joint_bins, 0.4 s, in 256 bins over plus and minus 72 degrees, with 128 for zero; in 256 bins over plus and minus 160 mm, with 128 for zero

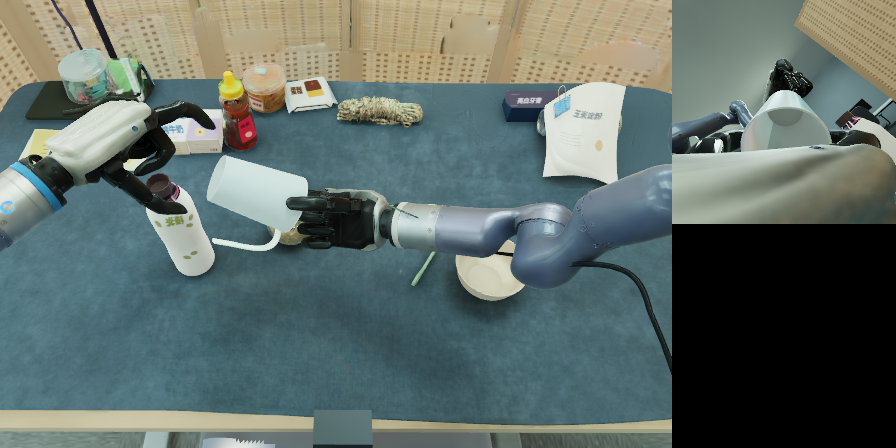R joints 73 -93 0 -71 -96 39 141, 378 92 221, -5 83 56, 61 47 -64, 71, tips -16 83 132, -24 142 143, -35 75 101, -46 77 80, -64 76 77. L joints -31 -55 -6 -105 94 69 -21, 373 195 286, 5 -82 -56, 88 -23 42, 94, tips 5 69 143, 14 153 145, 28 73 100, 37 82 77, 52 86 66. Camera 3 -3 715, 57 4 -82, 6 -100 -1

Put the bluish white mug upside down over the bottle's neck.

128 128 128 129 127 128 129 125 128 128 128 128 128 128 128 128 128 128 128 128 128 128 128 128 128 128 128 128 128 128 240 128 128 128 128 128 128 128 128 128 128 128 128 128 128 128
